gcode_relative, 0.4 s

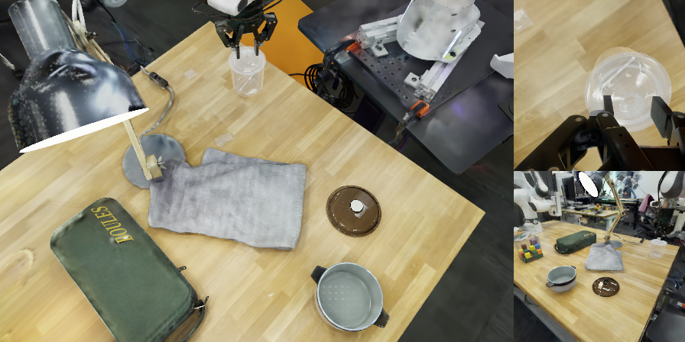R 409 -209 131, 0 0 -100, -92 38 0, 41. Camera 768 338 786, -26 -37 -89, -82 58 0

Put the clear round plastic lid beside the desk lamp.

G91 G1 X-1.4 Y-1.3 Z1.7 A0.3 B-0.4 C0.0 S0.5
